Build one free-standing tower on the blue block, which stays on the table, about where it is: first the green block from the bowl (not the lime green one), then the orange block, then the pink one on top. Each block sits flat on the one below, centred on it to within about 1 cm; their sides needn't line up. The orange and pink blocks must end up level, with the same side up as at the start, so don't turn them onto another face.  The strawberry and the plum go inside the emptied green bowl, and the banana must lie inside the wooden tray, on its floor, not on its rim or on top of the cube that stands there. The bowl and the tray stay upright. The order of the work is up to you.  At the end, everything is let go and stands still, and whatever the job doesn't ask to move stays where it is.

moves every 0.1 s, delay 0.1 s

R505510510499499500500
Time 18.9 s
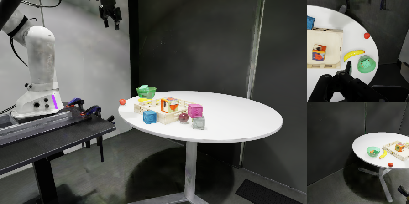C515 R446476513503595533426480564088e337422440

R509519521499498500500
R513526528498497499500
R515530535497496499500
R516532538497495500500
R517532539497495500500
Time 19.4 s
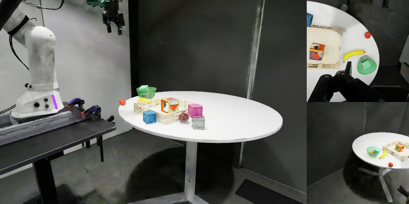C515 R449483519503595530424482563088e342419442

R514523531498496500500
R515523530498496500500
R515523531498495499500
R517525535498494499500
R514519530498495499500
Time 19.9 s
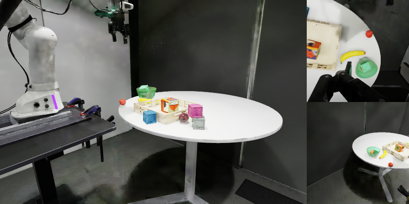C515 R454494530502596526421485560088e352413449

R516521532497494499500
R518522534497494499500
R520525538497493499500
R517520531498494500500
R518521532497494500500
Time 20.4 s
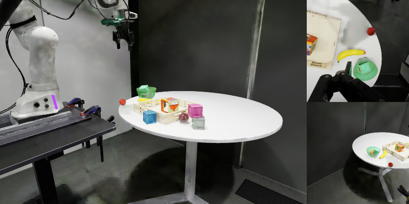C515 R458504540501598522418489555088e362409459

R519522534497493499500
R520525538497492499500
R517520532497494499500
R518523533497494499500
R519524534497493499500
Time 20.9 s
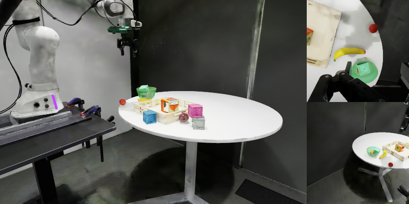C515 R462513550501599517414492550088e372407471

R520527538497492499500
R517521532497494500500
R518523534497494500500
R519525535497494499500
R521527539497493499500
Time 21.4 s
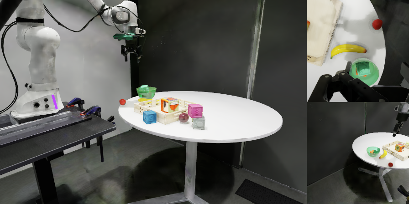C515 R467522560500599512411495544088e381408484

R517522533498494499500
R518524534498494499500
R519526535498494499500
R520528538498493499500
R517523533498495500500
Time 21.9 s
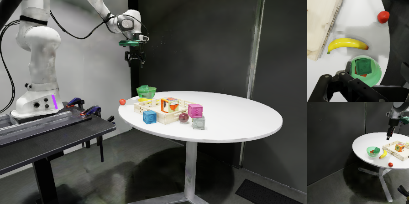C515 R471532569501600507408498538088e388412498

R518525534498495500500
R519526536498495499500
R519527538498494499500
R516523533499495499500
R515522531500496500500
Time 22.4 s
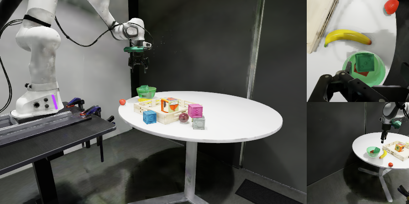C515 R476542579501600503406500533088e395419510

R514519527500497500500
R513515525
R512513522501497500500
R510510520
R508508517
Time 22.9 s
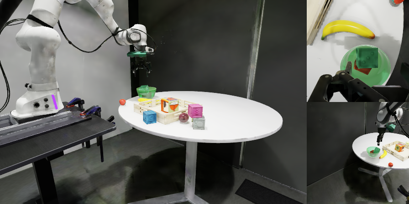C515 R479549586501600501405501531088e399425517

R507506515501498500500
R507505514
R506505514
R506505513
R505504512
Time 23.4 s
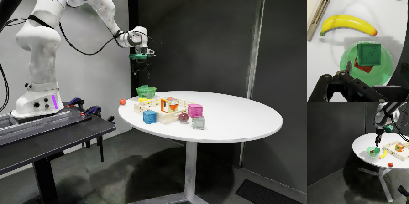C515 R481552589502600501404502529088e401429520

R504502510
R503500508
R502498507
R501497506
R501498505
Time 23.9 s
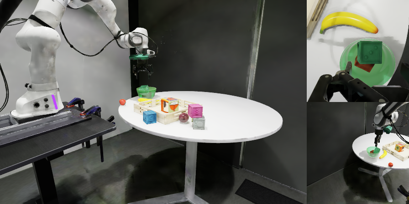C515 R482553591502600501404502529088e402430522

R501499503
hold
hold
hold
hold
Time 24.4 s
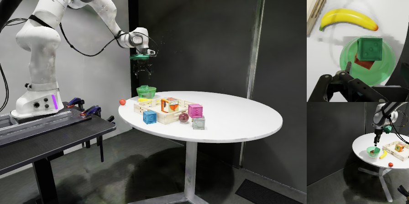C515 R482553592502600502404501529088e402430522

hold
hold
R500507499499500498488
R501515499499501496488
R503522498498503493490
R504527498498504490500
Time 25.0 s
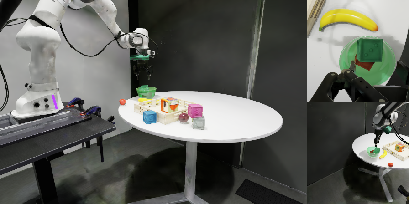C515 R482555592502600502404501529076e402431523

R504529497498504490500
R503529496498503491500
R504525496499503493500
R505523495499502494500
R505518495499502495500
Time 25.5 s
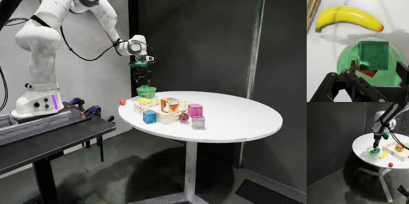C515 R483565593508600501405507531076e403435527

R504514495499502496500
R504509496499502496500
R504506497500502496500
R504504498500502496500
R504504498500502497500
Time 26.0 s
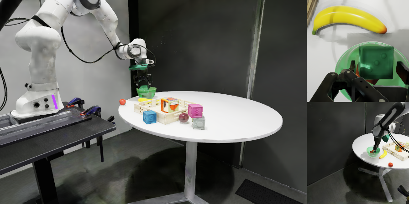C515 R483571592509600500405508531076e404438528

R503503498500502497460
R503502499500502497460
R504501499500502497460
R504500499500502497460
R504500499500502497460
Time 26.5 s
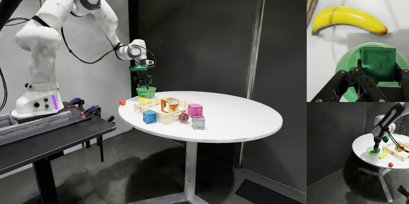C515 R483571592509600500405508531051e405438529

R503501499500502497460
R503501499500501497460
R502501498500500497460
R501501497
R499501497
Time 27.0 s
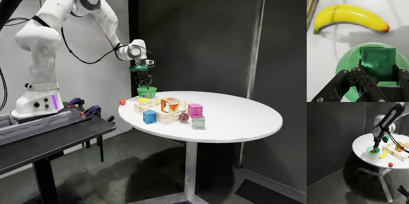C515 R485571592511599501406510532048e404438529

R498500497
R498500497
R498493497
R498485497
R498472497
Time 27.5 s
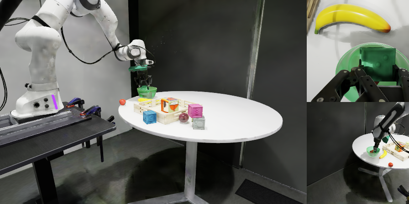C515 R485571592513599501406512532048e404438529

R497460498
R495457497
R493458495499501503490
R493466490499501503490
R493473486499501503490
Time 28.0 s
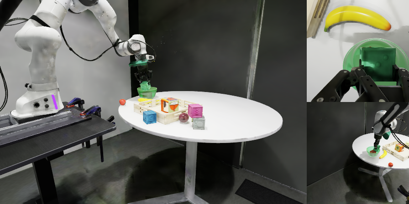C515 R486562592514599501406513532048e402434526

R495480475498501503490
R496483465498501504490
R497486457498501505490
R498487452498501505490
R498488449498500505490
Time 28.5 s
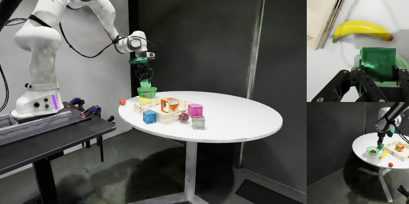C515 R487558581512599498407512535048e401429522

R496488463499499505490
R495489464499499505490
R496491463499499505490
R497492457498499505490
R497492467499499505490
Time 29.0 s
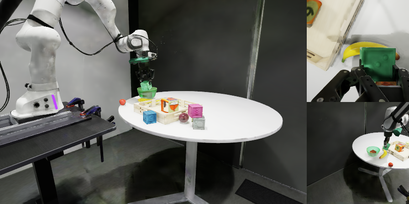C515 R489559566509599494408511538048e401426516

R497492465499499505490
R497492464499499506490
R498494458498499506490
R498492468499499505490
R499493466499499505490
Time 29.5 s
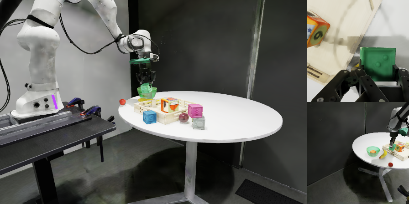C515 R490560551505599491409509540048e402424512

R498493465499500505490
R499494459498500506490
R499493469499499505490
R499493467499499505490
R499493465499500505490
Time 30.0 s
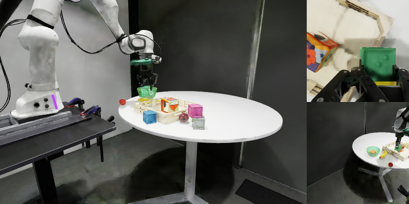C515 R491562536502599487410507542048e404423509

R499494460499500506490
R499493469500500505490
R500493468500499505490
R500493466499499505490
R501493461499500506490
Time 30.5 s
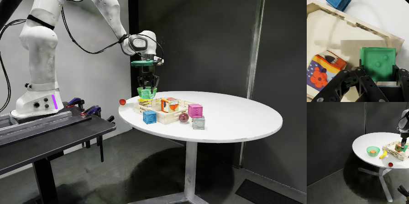C515 R493563522498599484411505545048e406423506

R500492470500500505490
R501493468500500505490
R502493466500499505490
R502494461499499505490
R502494470500499504490
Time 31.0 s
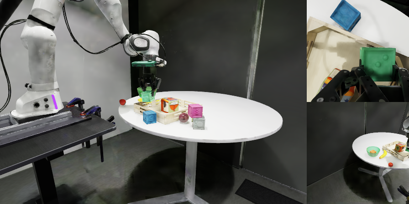C515 R494564508494598481412503547048e408423503

R502494469500499504490
R503494467500499505490
R503494463500500505490
R504494469500499504490
R504494473500499504490
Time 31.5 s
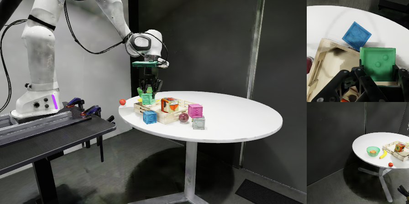C515 R495564494490597479413502549048e410423500

R504493478500498504490
R503493482500498503490
R504493484501498503490
R504493487501498503490
R504493489501498503490
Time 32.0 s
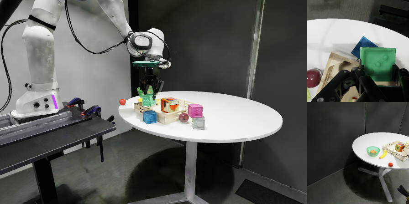C515 R495563485489597478413501550048e411423498

R504493491501498503490
R504493492501498503490
R504493492501498503490
R505493492501498503490
R505493495501498503490
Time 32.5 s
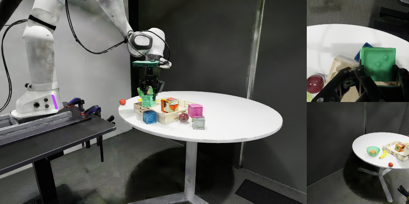C515 R495563480488597478413501550048e412423497

R505493498501498502490
R505493500501498502490
R505493502501498502490
R505493502501498502490
R505493502501498502490
